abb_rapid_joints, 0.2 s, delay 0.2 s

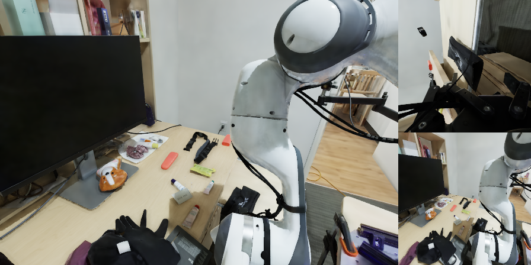R joints -13 61 23 -130 -110 94 94, 395 -97 -45, 30 -84 -45, -14 42 -89, 88. Camera 267 386 550, 48 -74 -46, -82 -57 5
MoveAbsJ [-12.5,61.4,22.6,-130.0,-110.1,94.4,94.1], vmax, fine, tool0;
g_MoveTo 87.6;

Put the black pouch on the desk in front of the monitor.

MoveAbsJ [-14.3,60.9,20.4,-129.7,-115.1,96.8,92.5], vmax, fine, tool0;
g_MoveTo 87.4;
